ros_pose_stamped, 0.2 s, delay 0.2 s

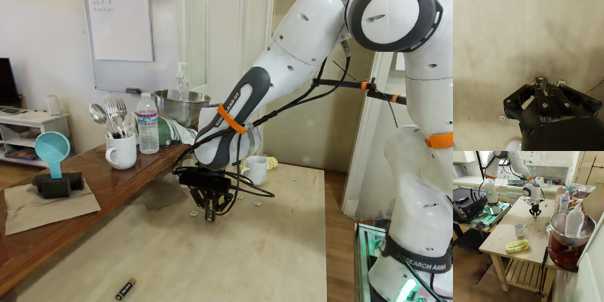R 518 -3 17, 1 1 -100, 99 11 1, 17. Camera 209 639 517, 36 -86 -37, -92 -40 4
pose: {position: {x: 0.5184, y: -0.0035, z: 0.0170}, orientation: {x: -0.668, y: -0.744, z: -0.007, w: 0.001}}
gripper: {position: 0.0172}

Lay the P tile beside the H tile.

pose: {position: {x: 0.5295, y: -0.0039, z: 0.0151}, orientation: {x: -0.677, y: -0.736, z: -0.004, w: 0.002}}
gripper: {position: 0.0068}
